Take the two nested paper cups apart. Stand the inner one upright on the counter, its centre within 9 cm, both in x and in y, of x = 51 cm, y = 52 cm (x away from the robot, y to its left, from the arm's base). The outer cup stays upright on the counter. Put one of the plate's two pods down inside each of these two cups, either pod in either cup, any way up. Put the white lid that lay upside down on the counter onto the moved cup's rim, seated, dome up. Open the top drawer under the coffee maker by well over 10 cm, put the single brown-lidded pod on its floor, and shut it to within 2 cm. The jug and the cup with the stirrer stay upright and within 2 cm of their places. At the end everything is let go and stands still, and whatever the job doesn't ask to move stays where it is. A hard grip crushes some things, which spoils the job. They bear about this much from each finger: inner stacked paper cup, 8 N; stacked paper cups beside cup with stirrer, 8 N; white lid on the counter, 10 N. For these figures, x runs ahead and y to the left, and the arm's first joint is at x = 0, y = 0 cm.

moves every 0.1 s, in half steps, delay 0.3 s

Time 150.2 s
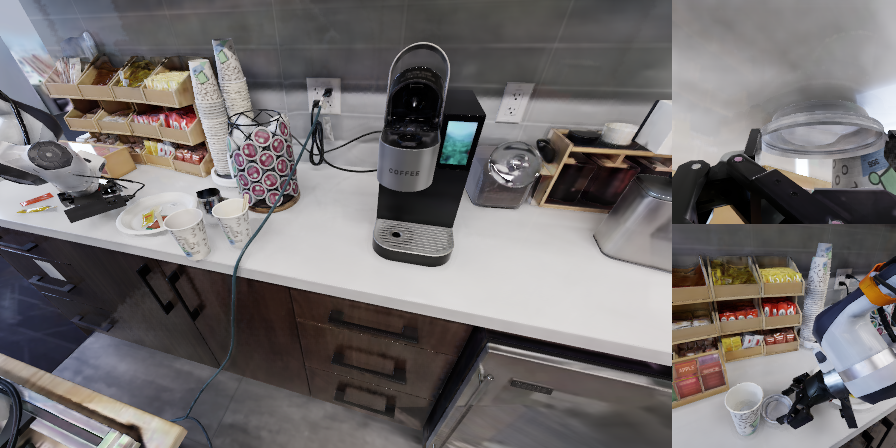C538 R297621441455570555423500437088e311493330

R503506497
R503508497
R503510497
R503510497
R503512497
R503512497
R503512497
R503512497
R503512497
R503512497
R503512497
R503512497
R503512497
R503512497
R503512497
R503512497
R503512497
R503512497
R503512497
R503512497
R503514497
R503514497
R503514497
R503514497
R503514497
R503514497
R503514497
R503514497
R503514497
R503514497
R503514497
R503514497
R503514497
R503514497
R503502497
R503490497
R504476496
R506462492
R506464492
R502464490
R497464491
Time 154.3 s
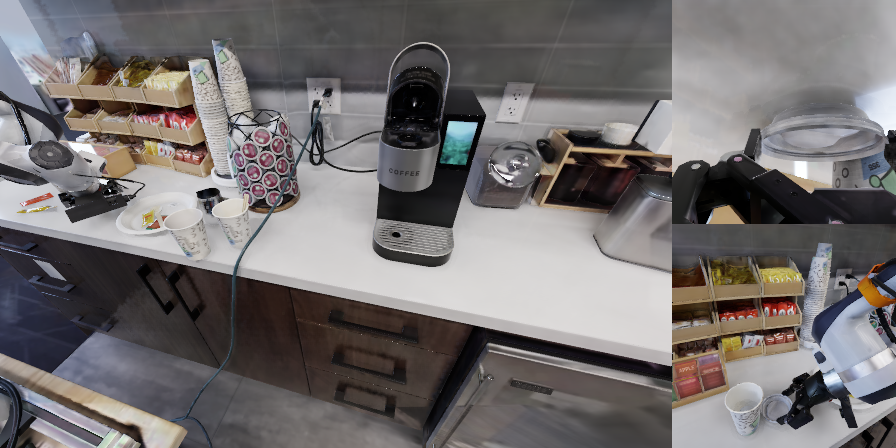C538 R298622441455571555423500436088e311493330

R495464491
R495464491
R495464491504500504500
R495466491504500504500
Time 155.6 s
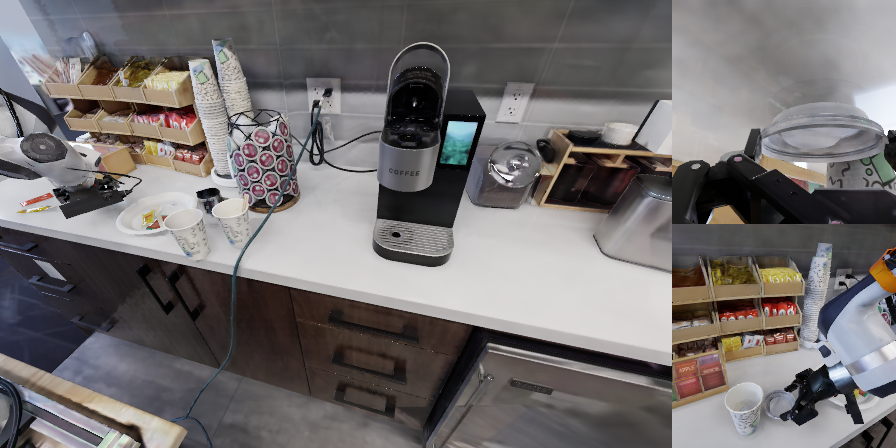C538 R298616439455570555423500436088e313489327

R500504506
R498506504
R498506504
R498506504
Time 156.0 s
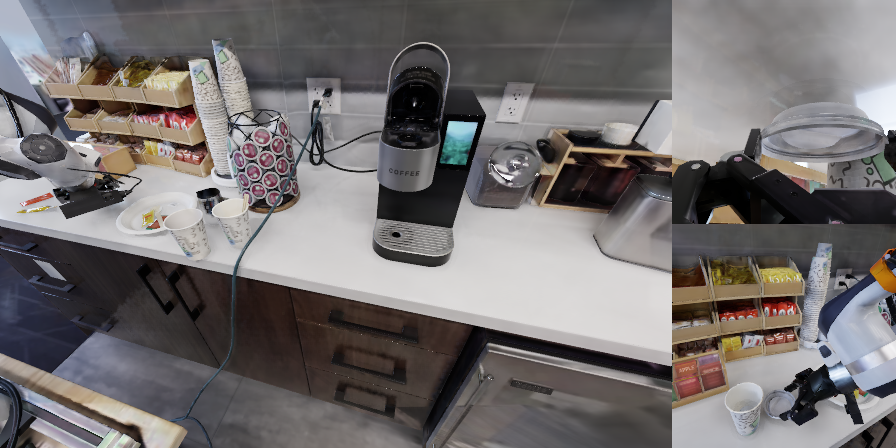C538 R298616439455570556423500437088e313489327

R498504504
R497502506
R497500506
R498500504
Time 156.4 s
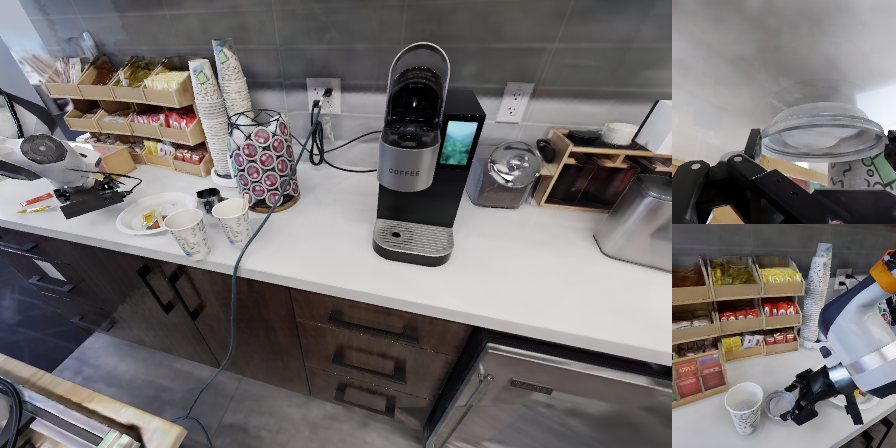C538 R298617439455570556423500437088e313489327

hold
hold
hold
hold
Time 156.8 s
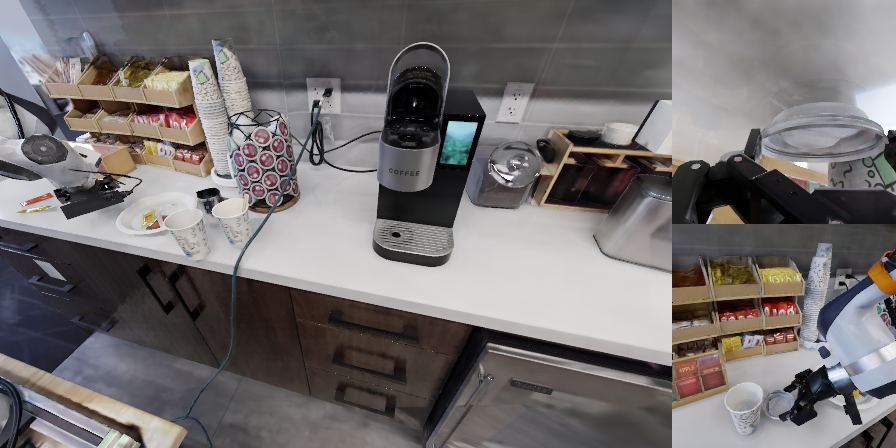C538 R298617440455570556423501436088e313489328

R503484483508498509500
R507470466516498515500
R510460444522496521500
R511450424525496523500
R505448424522496521500
R502452432516496518500
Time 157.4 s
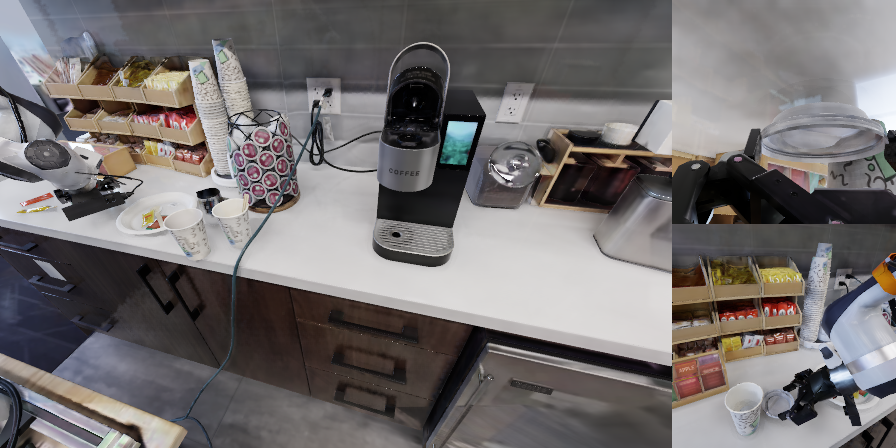C538 R298616439451563560423501436088e313488327

R498458442512496513500
R495464450510496510500
R494470456508498509500
R494472456508498509500
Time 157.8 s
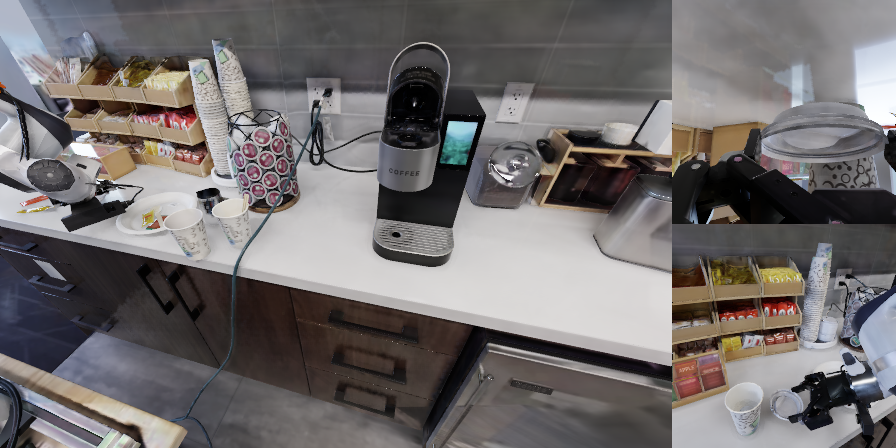C538 R299612433445552565424501435088e316484325

R496474457508498509500e508474473
R498478463479520536500e523472484
R498482469448540565500
R497484473426556588500
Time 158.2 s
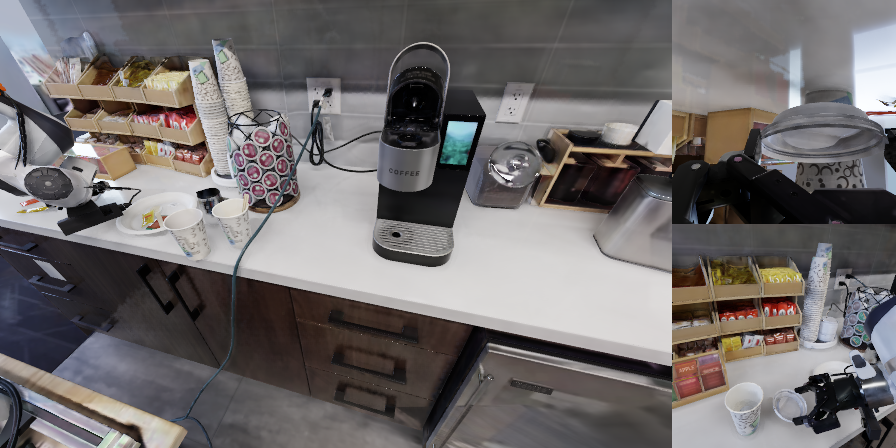C538 R298609430442547567425501434088e317482323

R496484479416564598500
R501484480412566602500
R502484482409568602500
R502482482407568603500
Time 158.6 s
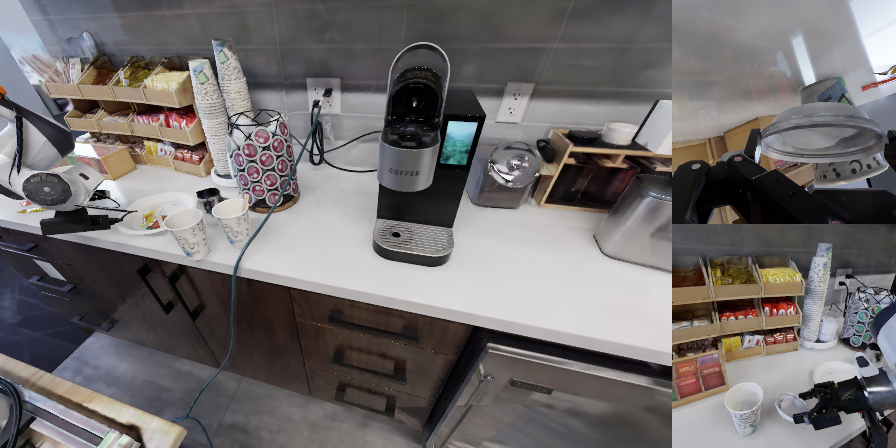C538 R298609428442546567419464454088e319481323

R499482482407568603500e572468504
R498482483407566603500e569470504
R499482484407566603500
R500482486407566603500
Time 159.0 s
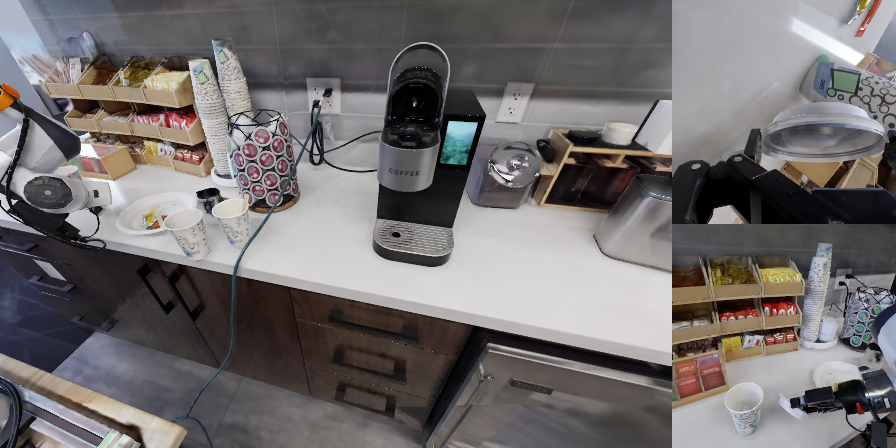C538 R299609428442545568445417507088e325479326

R498484486406564601500
R496486484406564601500
R495486486406564601500
R496486487406564601500
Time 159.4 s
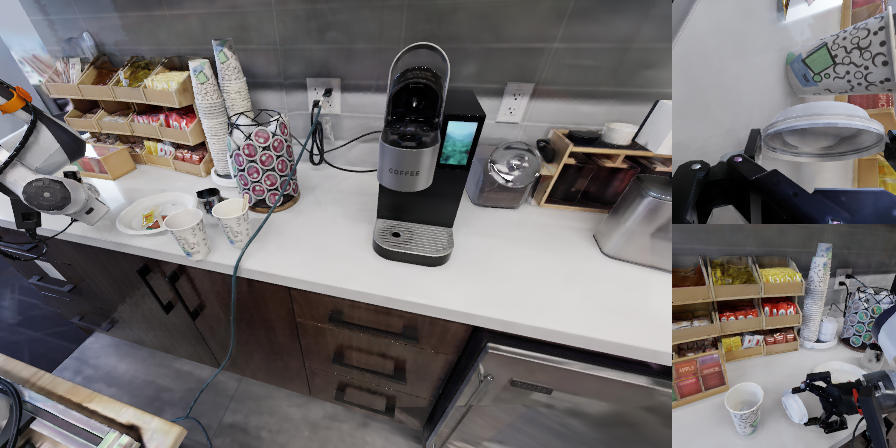C538 R299609428442544568504417556088e332478328

R496484487406564601500
R498484489432544571500e543484496
R496484487459524541500e534484493
R499484487478508520500
